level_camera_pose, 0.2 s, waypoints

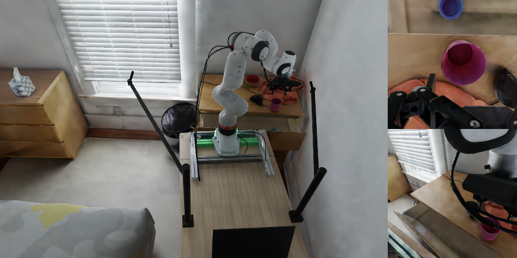R 619 1167 1526, 1 100 1, -100 1 8, 89. Camera 1310, 0 71 71, 100 0 0
R655792631501600501400501508089

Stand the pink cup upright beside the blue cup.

R655794632501600502400501508089
